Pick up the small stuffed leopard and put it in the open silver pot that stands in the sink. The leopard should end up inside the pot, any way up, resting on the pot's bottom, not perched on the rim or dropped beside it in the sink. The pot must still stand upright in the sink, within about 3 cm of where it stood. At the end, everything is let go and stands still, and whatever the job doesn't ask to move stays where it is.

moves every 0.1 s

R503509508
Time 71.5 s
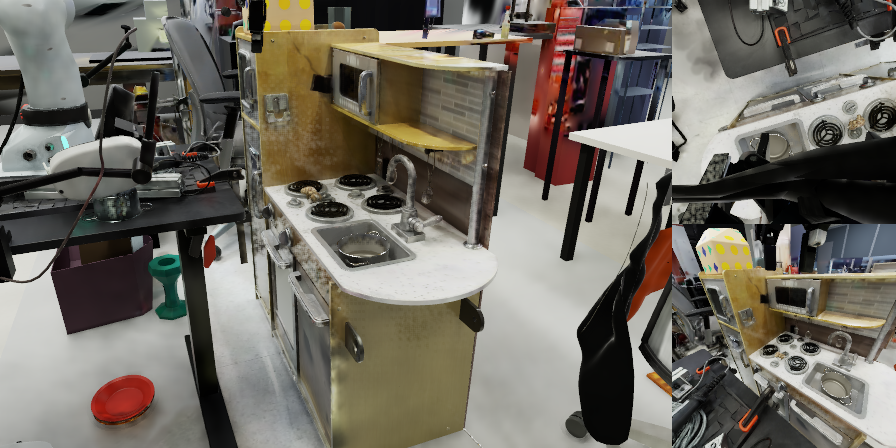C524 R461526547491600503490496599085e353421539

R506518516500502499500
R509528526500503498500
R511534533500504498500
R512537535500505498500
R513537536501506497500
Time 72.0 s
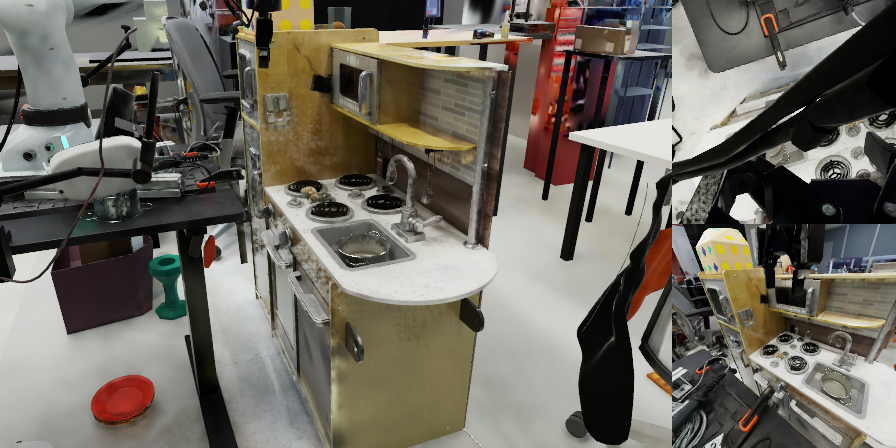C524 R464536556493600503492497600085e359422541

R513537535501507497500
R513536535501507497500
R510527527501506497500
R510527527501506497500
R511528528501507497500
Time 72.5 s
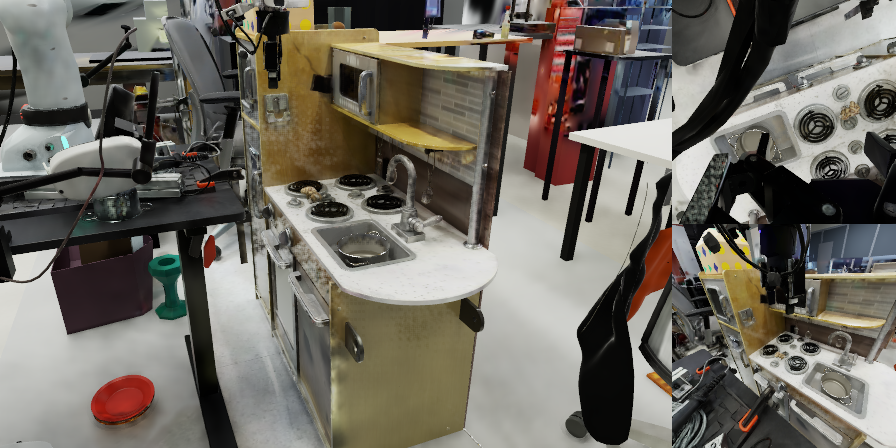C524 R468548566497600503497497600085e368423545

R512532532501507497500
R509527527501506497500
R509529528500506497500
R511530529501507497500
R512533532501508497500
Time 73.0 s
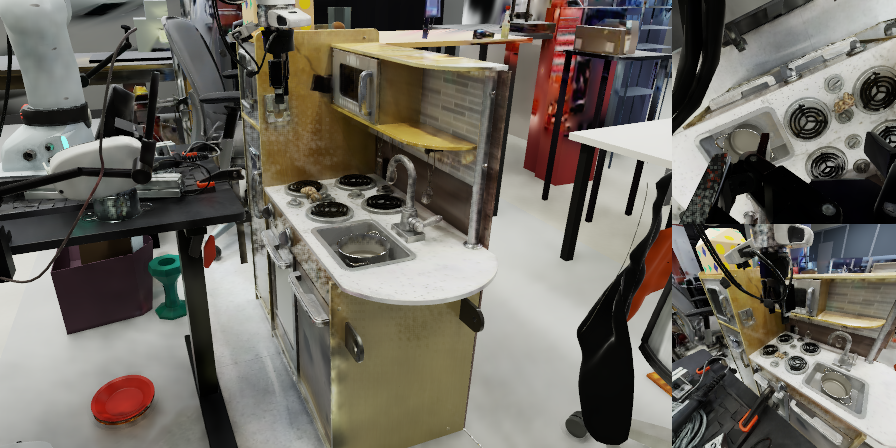C524 R471559576501600503503496600085e376426549

R510527526500506498500
R512528527500506497500
R515530528500506497500
R517533531500507496500
R514528525500506497500
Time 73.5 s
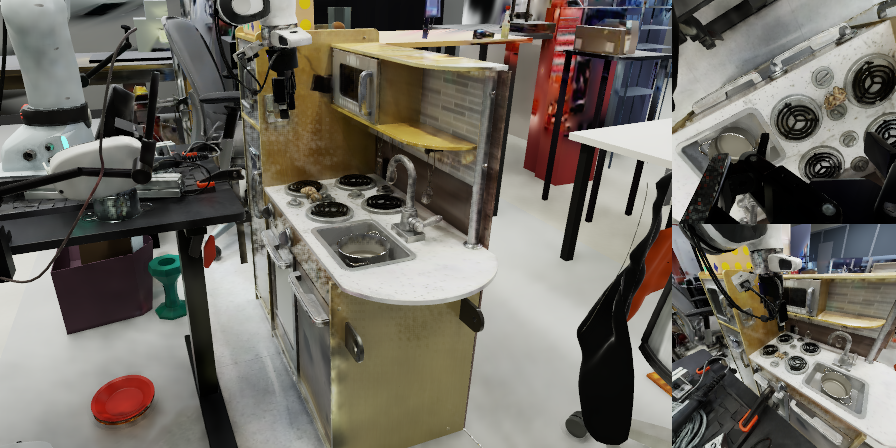C524 R473570586505600504510495599085e385430554

R515530525499505497500
R516532526499505497500
R517536528499506497500
R515530523499505497500
R515533522499505497500
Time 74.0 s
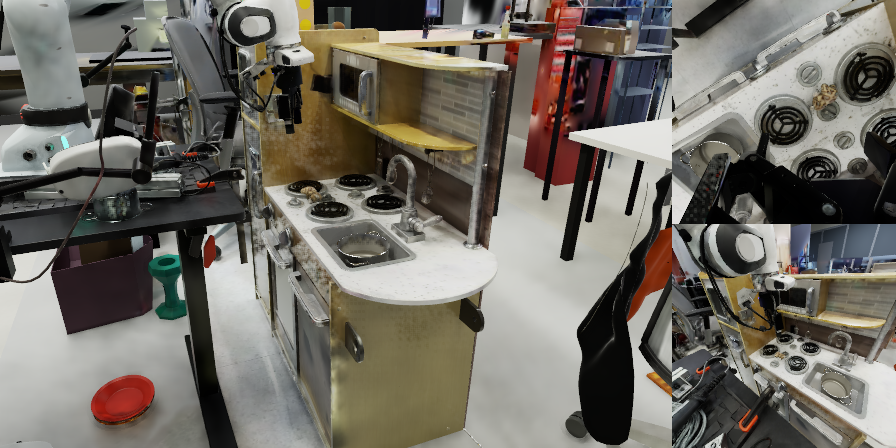C524 R476581595508600504515495599085e394436561

R517535522499505497500
R518538523499505497500
R516532518499504497500
R517535517499504497500
R517536516499504497500
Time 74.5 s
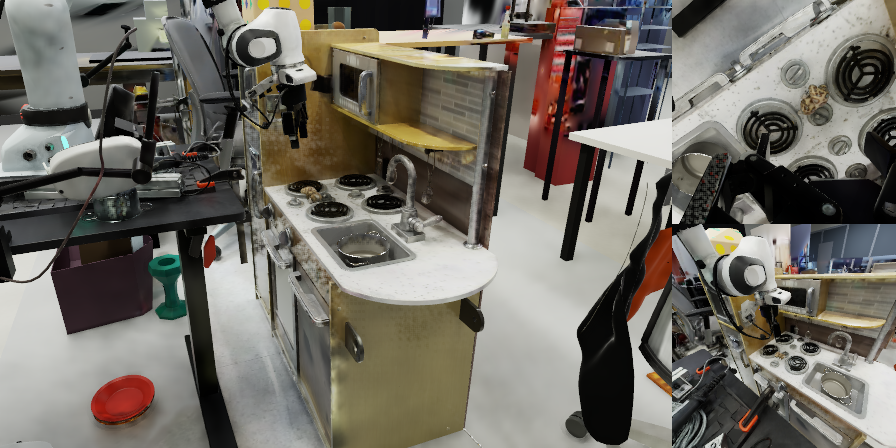C524 R479593603511599504519494598085e402445568

R517536516499504497500
R516534515498503498500
R514531511498502498500
R513526508
R512521505
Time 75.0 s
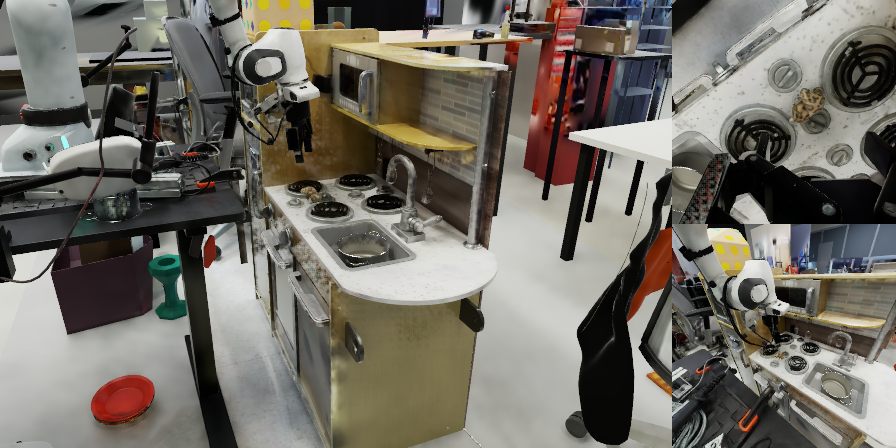C524 R482604607512599503521494598085e407453574

R511517503
R510514502
R509512502
R508512503
R507511503
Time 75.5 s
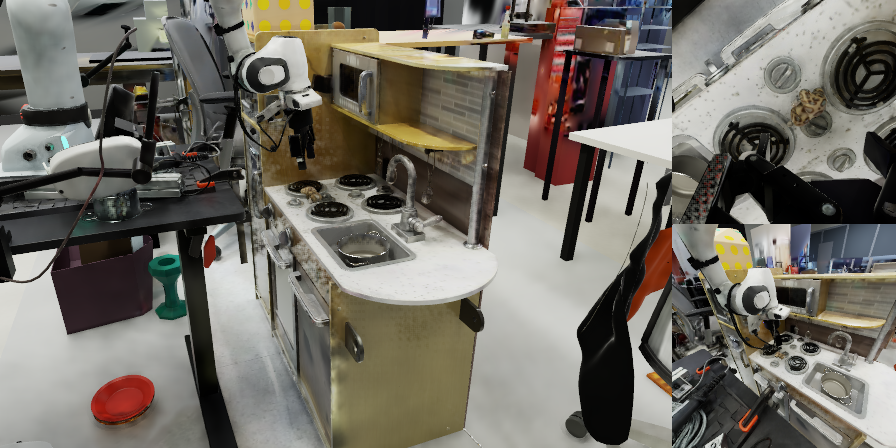C524 R483609608512599503521494598085e410458576

R507511503
R506508502
R506505501
R505503501
R505502501
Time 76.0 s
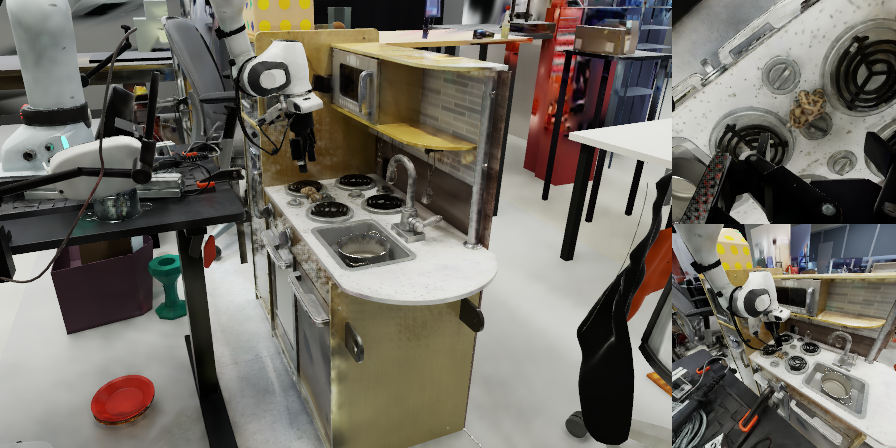C524 R484611609513599503521494598085e411459576

R504501500
R504501500
R502501500
hold
hold
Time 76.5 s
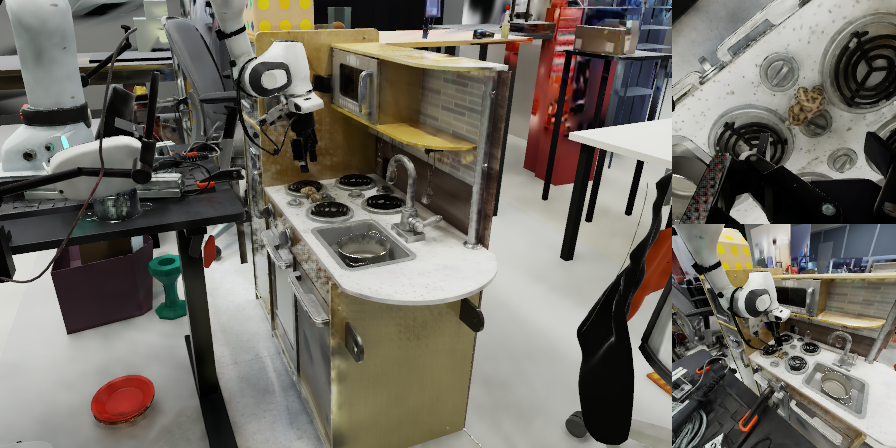C524 R485611609513599502522495597085e411460577

hold
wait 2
R501509500
R502518500
R503530500
R504538501
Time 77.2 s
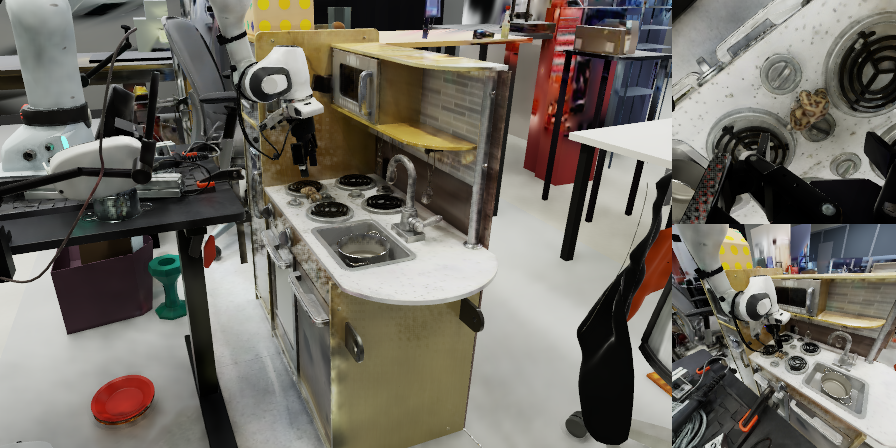C524 R485616609513599502522495597085e412463578

R506540501
R507539502
R508534502
R508528502
R507521502
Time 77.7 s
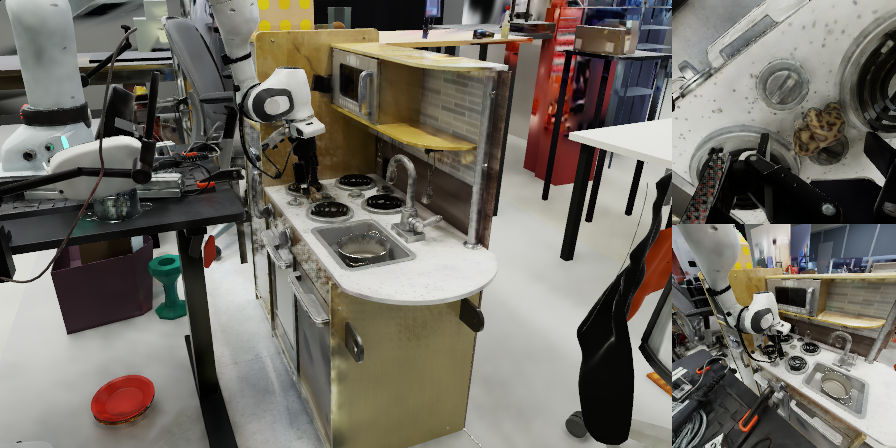C524 R486629609514599501521496598085e416474581

R506515501
R505509501502502500460
R504505501502502500460
R503502500502501501460
R501501500502501501460
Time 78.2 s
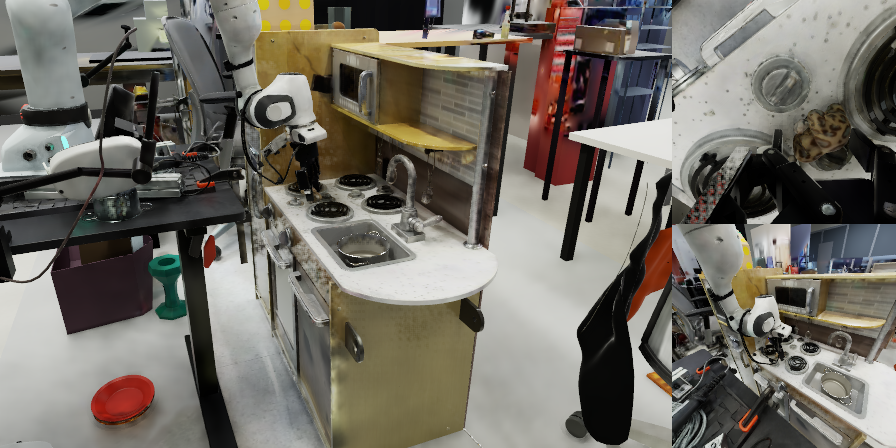C524 R487632609514599501522496598058e418477581

R501500501501501501460
R500501501501501501460
R499501502501501501460
R498501502501501501462
R498501501501501501462
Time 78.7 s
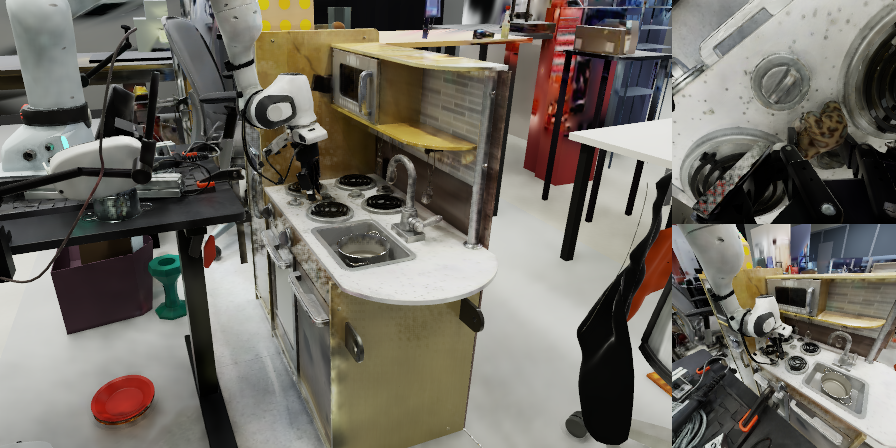C524 R487632609514599502522495597039e418477581

R498501501501500501462
R498493501
R498485500
R497473498
R496462496
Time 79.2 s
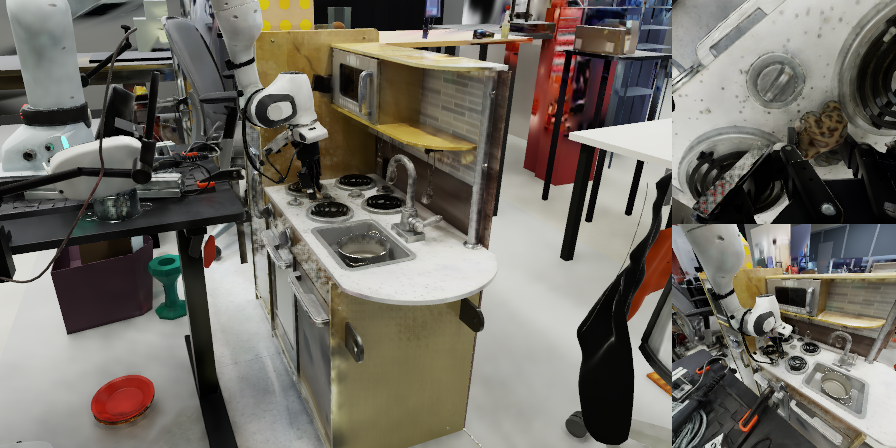C524 R488630610515599503523494597039e418476580

R494453492
R491449486
R488459486498499502490
R487471487498498503490
R486483490498498503490
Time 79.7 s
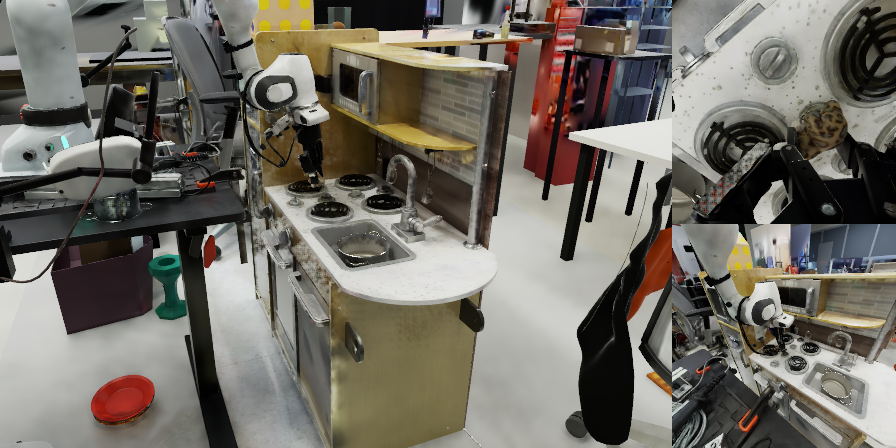C524 R489618609515599504524493597038e415467578

R487490491498498502490
R489492492498498502490
R490492493498498502490
R493491495
R495492496
